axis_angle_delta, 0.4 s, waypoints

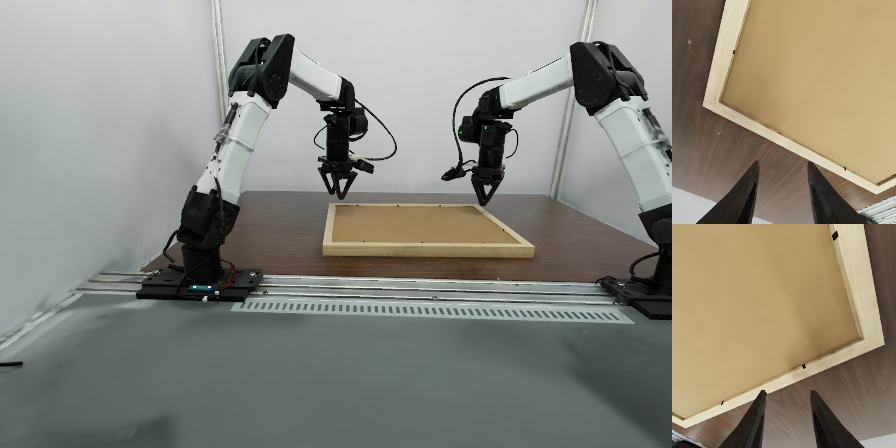R 384 -210 70, 1 -1 -100, 88 -47 1, 43. L 360 184 89, 5 2 -100, -84 -54 -6, 49. Camera -560 130 303, 95 6 -31, 6 -100 0

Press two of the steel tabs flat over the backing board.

right position: 0.1 -0.1 -0.3; rotation: -0.87 -0.38 -0.30 0.8; gripper: 4.4
left position: -0.8 0.9 -2.3; rotation: 0.21 0.98 -0.01 2.5; gripper: 4.9
